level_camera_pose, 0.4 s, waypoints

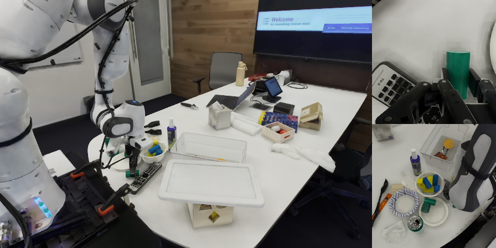R -250 613 740, -14 99 -2, -16 0 99, 30. Camera 635, 0 44 90, 100 1 0
R437653435486599498484500599030

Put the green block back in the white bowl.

R437639435487599497483500599000
